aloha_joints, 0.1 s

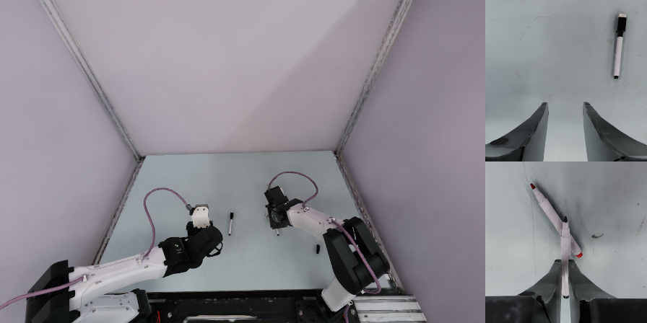R joints 26 95 54 -26 7 17, 304 -172 36, 41 5 -91, 12 -99 0, 8. L joints -59 74 43 -25 -45 -44, 234 110 118, 81 2 -59, 1 -100 -2, 34. Camera -86 -54 864, 68 2 -74, -1 -100 -3
[-1.032, 1.296, 0.756, -0.434, -0.787, -0.775, 0.37, 0.454, 1.663, 0.945, -0.449, 0.127, 0.289, 0.08]

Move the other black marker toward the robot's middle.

[-1.032, 1.296, 0.756, -0.434, -0.787, -0.775, 0.38, 0.589, 1.630, 0.970, -0.476, 0.253, 0.476, 0.00]
